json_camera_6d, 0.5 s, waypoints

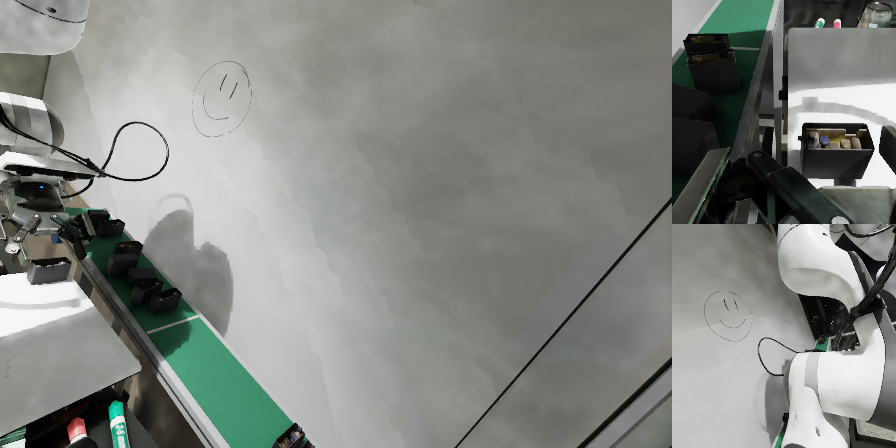R -534 67 515, 53 82 -22, -39 1 -92, 77. Camera 511, 45 -86 -23
{"arm": {"position": [-0.534, 0.067, 0.515], "rotation": [0.752, -0.577, -0.320, -0.386, 0.009, -0.922], "gripper": 0.077}}

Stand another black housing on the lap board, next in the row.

{"arm": {"position": [-0.455, 0.038, 0.511], "rotation": [0.919, -0.042, -0.392, -0.392, 0.012, -0.920], "gripper": 0.076}}
